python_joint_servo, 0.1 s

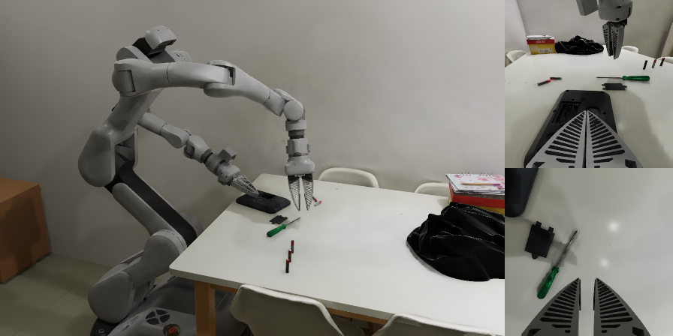R joints 48 3 -122 -70 30 -58 58, 575 -44 85, 19 -27 -94, 97 20 14, 24. L joints 113 2 7 -135 9 6 -7, 340 118 37, 88 -22 -42, -24 -97 0, 0. Camera 967 -1675 838, -32 89 -34, 94 34 0
right.servo_j([0.830, 0.052, -2.122, -1.229, 0.525, -1.018, 1.012])
right.gripper.move(0.024)
left.servo_j([1.979, 0.033, 0.121, -2.355, 0.152, 0.113, -0.117])
left.gripper.move(0.000)

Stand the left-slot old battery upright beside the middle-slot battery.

right.servo_j([0.788, 0.017, -2.024, -1.194, 0.572, -1.025, 0.961])
right.gripper.move(0.025)
left.servo_j([2.025, 0.035, 0.113, -2.350, 0.146, 0.082, -0.110])
